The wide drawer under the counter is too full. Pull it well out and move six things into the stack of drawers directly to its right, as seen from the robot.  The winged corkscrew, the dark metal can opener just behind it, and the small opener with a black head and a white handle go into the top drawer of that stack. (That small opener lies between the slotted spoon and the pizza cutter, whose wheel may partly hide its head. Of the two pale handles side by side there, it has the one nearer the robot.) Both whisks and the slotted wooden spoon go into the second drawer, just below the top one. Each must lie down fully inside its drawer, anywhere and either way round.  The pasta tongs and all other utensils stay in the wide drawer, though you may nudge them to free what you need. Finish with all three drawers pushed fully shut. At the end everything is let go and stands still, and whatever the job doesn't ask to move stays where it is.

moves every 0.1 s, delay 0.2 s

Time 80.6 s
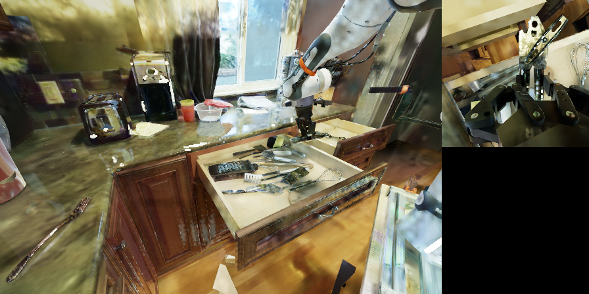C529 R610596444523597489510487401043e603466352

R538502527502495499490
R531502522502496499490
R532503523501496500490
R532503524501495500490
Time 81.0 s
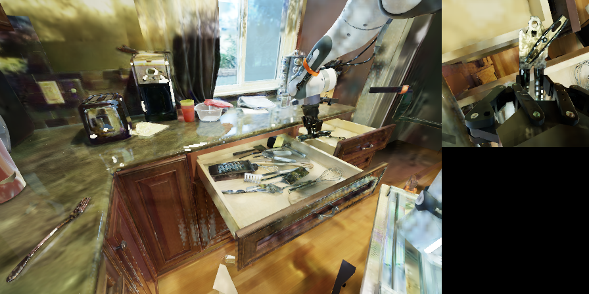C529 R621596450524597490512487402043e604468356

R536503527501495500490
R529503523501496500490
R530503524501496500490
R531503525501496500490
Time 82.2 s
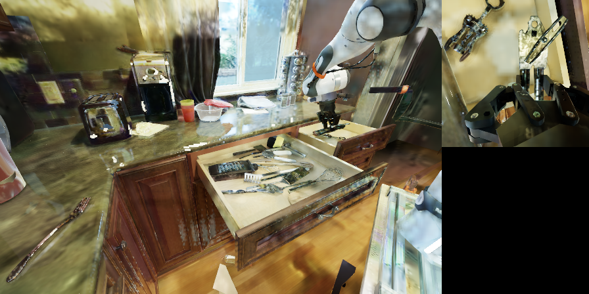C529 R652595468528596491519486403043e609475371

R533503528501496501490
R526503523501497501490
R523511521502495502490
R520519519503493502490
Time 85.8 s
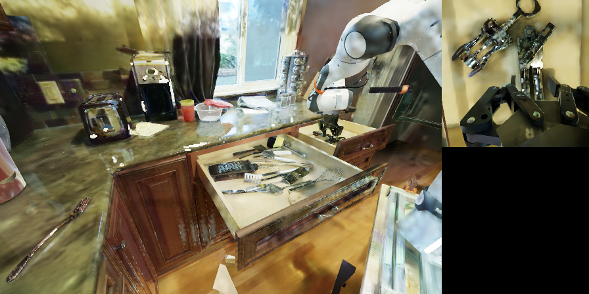C529 R658612477522597508536499407058e612483381

R466456472499514503500
R483473478498509502500
R499487484498506500500
R508494488498504499500
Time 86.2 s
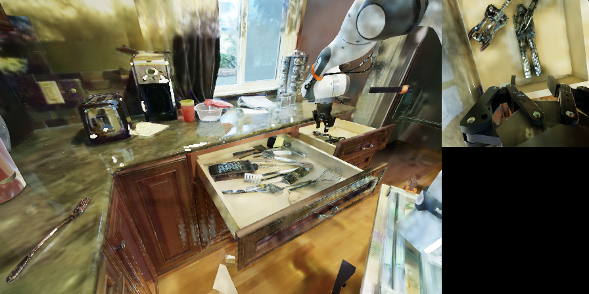C529 R641597472519598507523503403058e607474368

R508495491498503498500
R506494494498503498500
R502494496
R500495497
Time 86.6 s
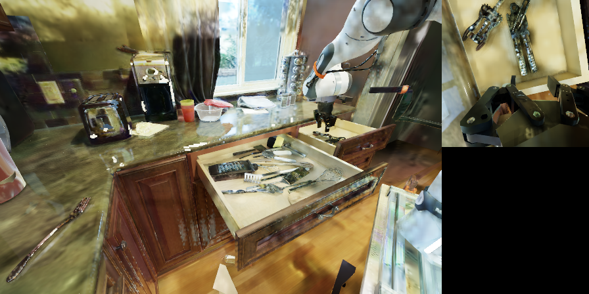C529 R643596470520598506520502402058e608472366

R499496499
R499498499
hold
hold
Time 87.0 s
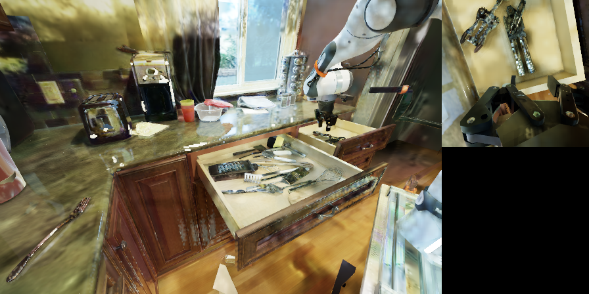C529 R643595469521598505518501402058e609471366

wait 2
R497502499e497502500
R488504494499502500500e490503496
R474507487499506500500e481505491
R459510479499510500500e470508484
R445512472500513500500e460511476
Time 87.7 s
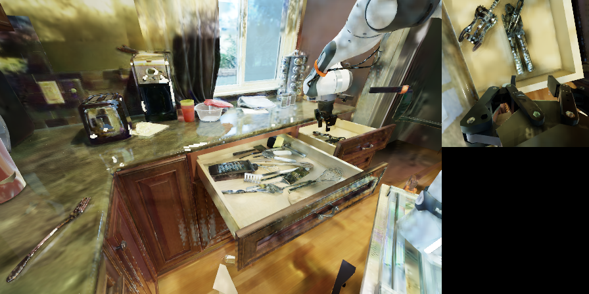C529 R641595467521598503517499401058e607471364

R437513467501516499500e451515468
R432511464502518498500e446519460
R431507462503519498500e445521452
R431502462505519498500e448522445
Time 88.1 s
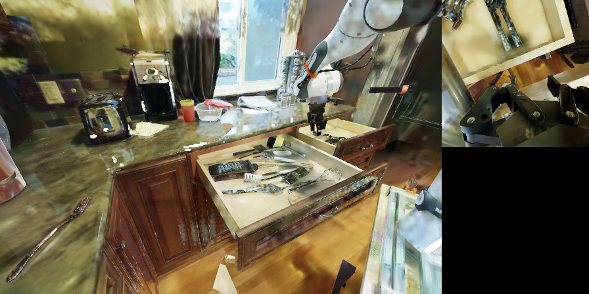C529 R624597457519598499505498400058e600471357

R434497463507519499500e453522440
R437493465508518500500e460521438
R443490468508516501500e468520439
R451489473508514501500e475519445
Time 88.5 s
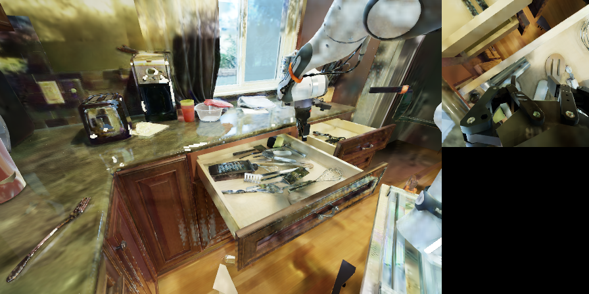C529 R598597441518598497484500401058e587475339

R462490480507511502500e481517454
R476493490506508501500e485515468
R489496499505505501500e488513482
R498498505504503500500
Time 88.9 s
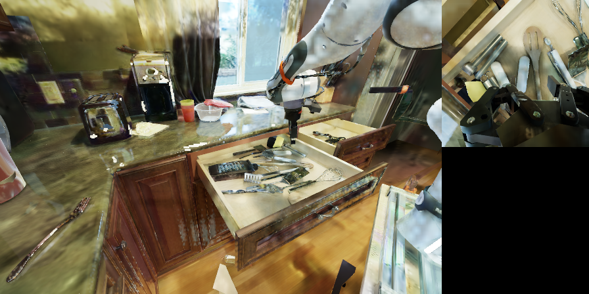C529 R583594431516599500472504404058e582477326

R501499508503502501500
R501499508503502501500
R499500508
R498500507
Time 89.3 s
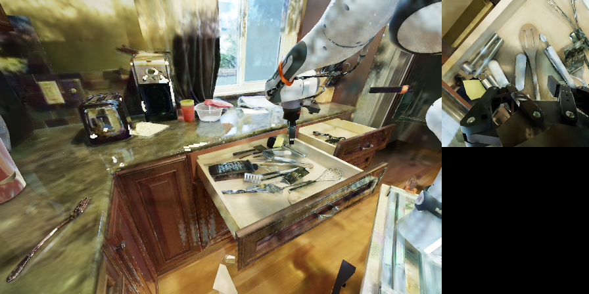C529 R583594431516599500470505405058e581478322

R498500507
R499500506
R498500505
R498499504
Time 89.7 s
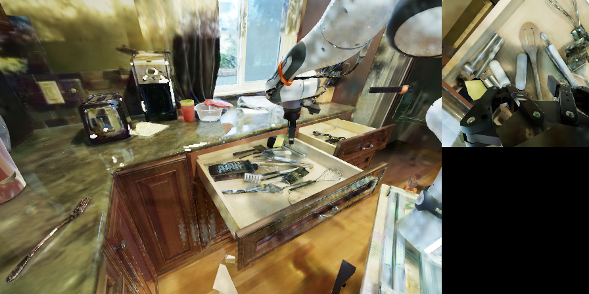C529 R583594432515599502468506406058e580479322

R498499503
R498499502
hold
hold
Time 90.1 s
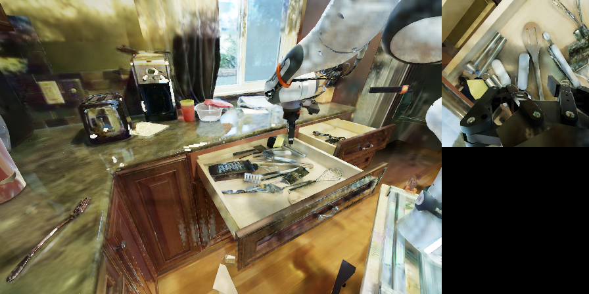C529 R583594433516599503469508405058e579480321

hold
hold
R496514503499501500489
R493528507499503500489
R492535509499503500491
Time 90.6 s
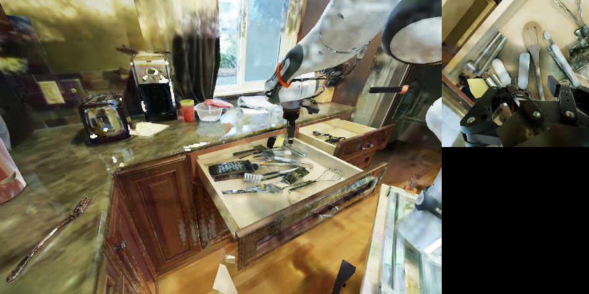C529 R583594433516599503469508405057e579481322

R495544512500503499495
R498548512501503499495
R499544511501503499495
R503546508
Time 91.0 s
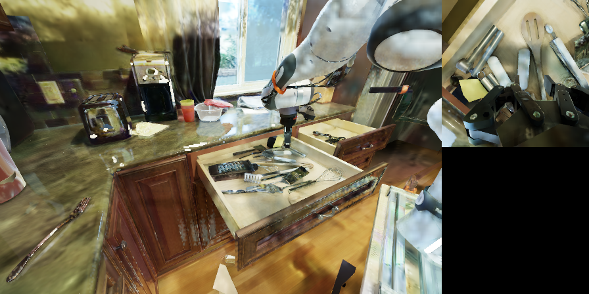C529 R580604434514599501467506406041e576485327

R505547507
R505543506
R505534505
R503525505
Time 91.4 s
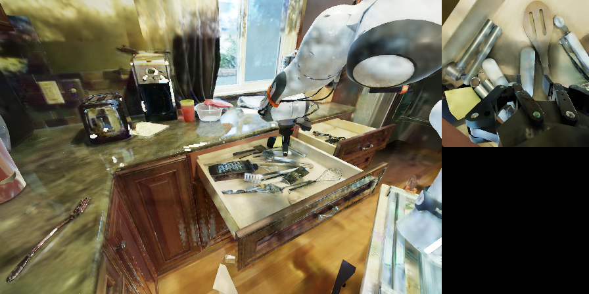C529 R581617435514599501465506407041e572491332

R500516505
R498511504
R498508503
R498507503
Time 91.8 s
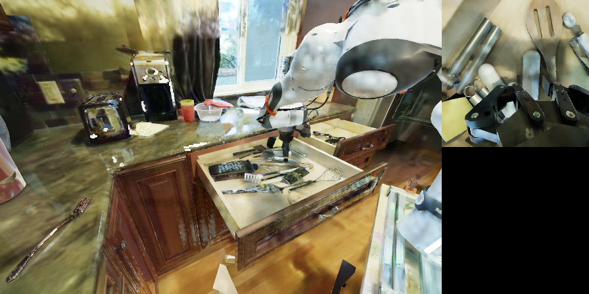C529 R583622436515599501465506407041e571494334

R499506502
R499506502
R500506501
R500506501
R500505501500500500460
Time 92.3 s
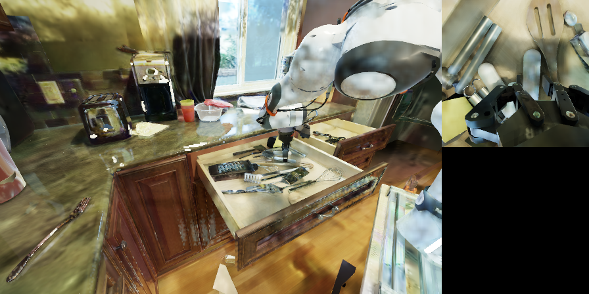C529 R582623436515599501465507407041e570495335

R500504501500500500460
R499503501500500500462
R499503501500500500472
R499503500500500500474
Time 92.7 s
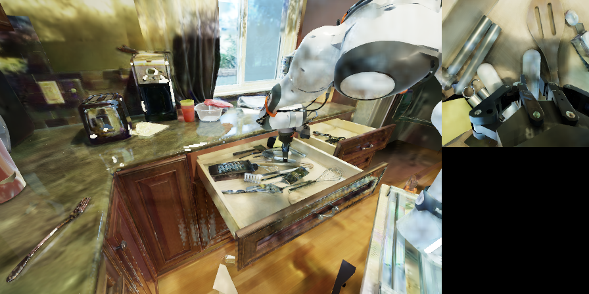C529 R583623436515599501465507407026e570495335

R500502500500500499474
R500502499500500499474
R500502499
R500502499
R500502499
R500502499
R509496493
R517490487
R518467487
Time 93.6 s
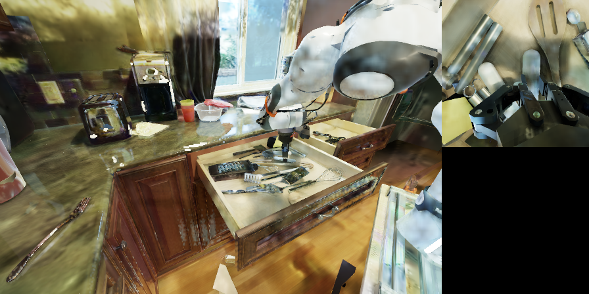C529 R582624436515599502465507407026e570495335

R517444486
R511422487
R504411484498500502490
R502433481497502504490
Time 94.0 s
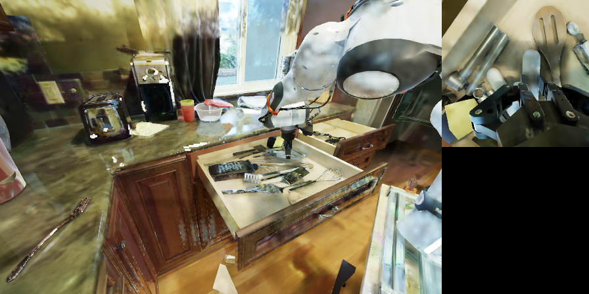C529 R587614438519598505467511406026e572492331

R503460479496503504490
R506484479495503502490
R509494481495503500490
R508495484496503500490
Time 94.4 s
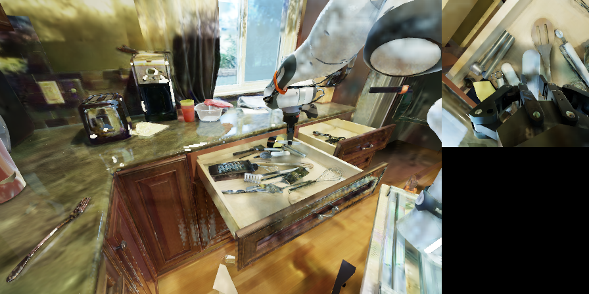C529 R585599437515599506468510406026e576484325

R507495486496503500490
R504494488497502500490
R501494491
R499495495
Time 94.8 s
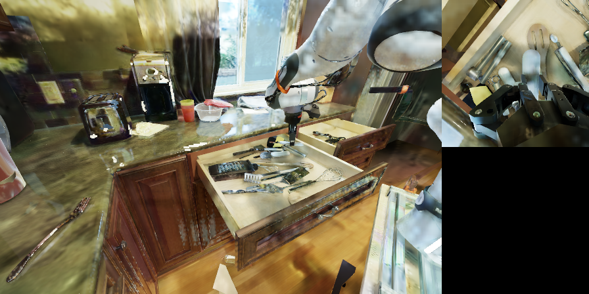C529 R587599435517599503466508406026e577483325

R499498498
hold
hold
R501501502
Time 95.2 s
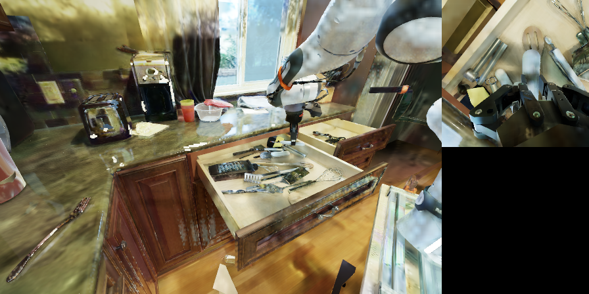C529 R587597433515599501465506406026e579480324

R501500502
R501500502
R501500502
R501500502
R501500502
R501500502
R514500510500497499490
R526500518499494499490
R538500525498491499490
R533500523498492500490
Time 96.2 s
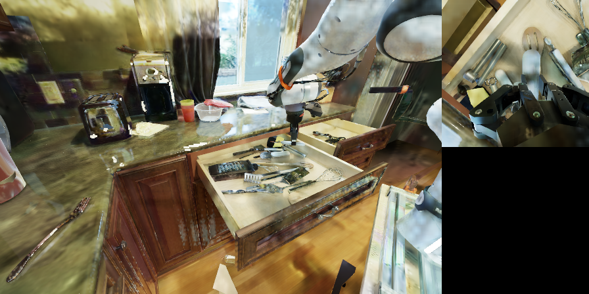C529 R589597433516599501467506406026e579480326

R532500525498491500490
R529500526498489500490
R530501528497488500490
R521502523498490501490
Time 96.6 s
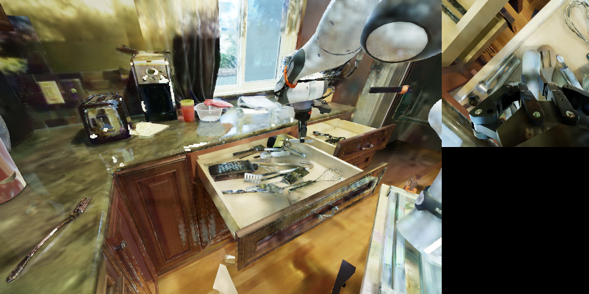C529 R602597439518598499473504404026e580480333

R523502524497490501490
R525502525497489501490
R529502528497488501490
R522502524498490502490
